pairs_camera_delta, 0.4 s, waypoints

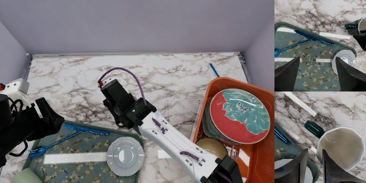R -66 76 702, -34 -6 94, 78 -58 24, 27. L -265 88 540, 8 -31 95, 95 -27 -17, 70. Camera 772, 0 -45 -89

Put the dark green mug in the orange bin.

R: position x=+3 y=+2 z=+5 rotation rx=-2.6 ry=-1.9 rz=-0.2 grip=-1 | L: position x=+0 y=+0 z=+0 grip=+1
